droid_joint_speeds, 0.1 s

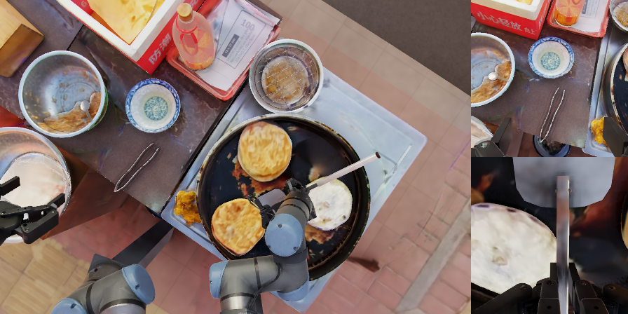R joints -63 -97 -128 -36 68 243, 523 -247 91, 30 -26 -92, 63 78 -2, 12. L joints -46 -54 -110 -85 70 40, 375 309 427, 47 -2 -88, 0 -100 2, 88. Camera 557 -31 953, -1 2 -100, 33 -94 -2

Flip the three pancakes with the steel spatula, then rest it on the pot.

[0.05, 0.02, -0.03, -0.07, 0.11, 0.08, 1.00, 0.00, 0.00, 0.00, 0.00, 0.00, 0.00, 0.00]
